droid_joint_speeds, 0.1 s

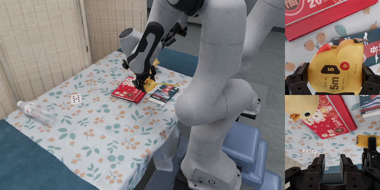R joints -3 -18 -13 -154 58 128 12, 424 -225 232, 29 67 -69, -92 39 -1, 22. L joints -37 7 6 -142 -38 143 -27, 380 -30 105, -17 -31 -93, -26 -90 35, 64. Camera -90 843 775, 40 -70 -59, -87 -50 0

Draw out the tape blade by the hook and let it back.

[-0.09, 0.03, -0.14, 0.10, -0.22, -0.16, -0.03, 0.74, -0.15, 0.04, -0.05, 0.02, 0.51, 0.13, -0.64, 0.72]
